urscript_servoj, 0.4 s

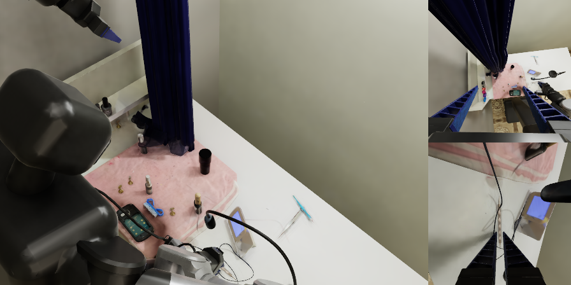R joints -58 -62 101 -138 1 79 -68, 299 -178 14, 57 11 -81, 81 3 58, 15. L joints 16 129 83 -103 118 96 46, 344 219 539, 58 -9 -81, -15 -99 0, 103. Camera -113 -574 1208, 45 45 -77, 71 -70 0
servoj([-1.0121, -1.0829, 1.7696, -2.4140, 0.0185, 1.3713, -1.1930]) # right
rq_move(218) # right
servoj([0.2877, 2.2500, 1.4496, -1.7988, 2.0621, 1.6744, 0.8100]) # left
rq_move(0) # left

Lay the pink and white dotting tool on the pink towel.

servoj([-0.9666, -1.0731, 1.7146, -2.3931, 0.0067, 1.3664, -1.2369]) # right
rq_move(229) # right
